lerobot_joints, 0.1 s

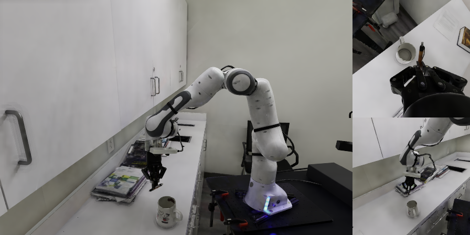R joints -17 16 0 -123 36 125 20, 532 -54 171, 2 51 -86, 88 40 25, 11. Camera 566 758 745, -16 -95 -28, -99 17 0
{"j1.pos": -16.6, "j2.pos": 15.8, "j3.pos": -0.1, "j4.pos": -123.2, "j5.pos": 36.0, "j6.pos": 125.1, "j7.pos": 19.8, "grip.pos": 13}

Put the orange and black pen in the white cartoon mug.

{"j1.pos": -17.9, "j2.pos": 10.0, "j3.pos": -0.9, "j4.pos": -128.2, "j5.pos": 43.7, "j6.pos": 120.6, "j7.pos": 31.4, "grip.pos": 0}
